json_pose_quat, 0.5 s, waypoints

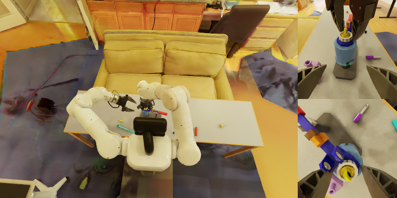R 386 52 365, 0 0 -100, -60 80 0, 42. L 389 149 357, -9 -84 -53, -99 11 0, 70. Camera -164 -8 1500, 49 3 -87, 6 -100 0
{"right": {"position": [0.386, 0.052, 0.365], "rotation": [0.002, -0.318, 0.948, 0.000], "gripper": 0.042}, "left": {"position": [0.389, 0.149, 0.357], "rotation": [0.360, 0.585, -0.651, 0.324], "gripper": 0.070}}

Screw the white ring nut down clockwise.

{"right": {"position": [0.386, 0.051, 0.365], "rotation": [0.001, -0.625, 0.781, 0.001], "gripper": 0.043}, "left": {"rotation": [0.360, 0.585, -0.651, 0.323]}}
